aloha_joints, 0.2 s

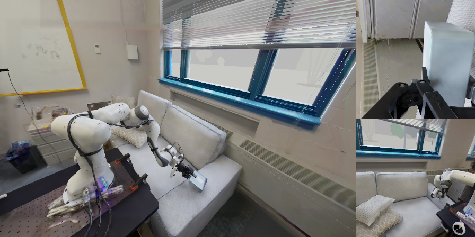R joints 32 91 -38 -90 -67 145 77, 555 -250 151, 26 -92 -31, -10 30 -95, 43. Camera -13 -613 1000, 63 64 -44, 73 -69 4
[0.559, 1.596, -0.659, -1.577, -1.171, 2.525, 1.338, 0.49]

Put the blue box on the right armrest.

[0.508, 1.611, -0.630, -1.542, -1.194, 2.526, 1.361, 0.03]
